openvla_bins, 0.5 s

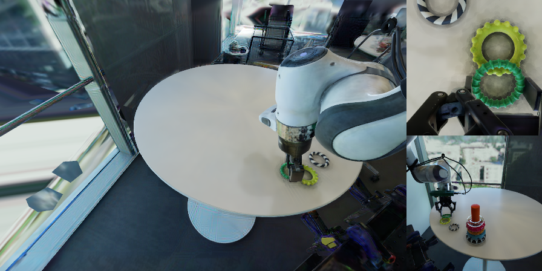R 267 105 525, 28 70 65, -19 71 -68, 64. Camera 464, 1 -70 -72

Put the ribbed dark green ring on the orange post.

128 128 128 127 129 128 71
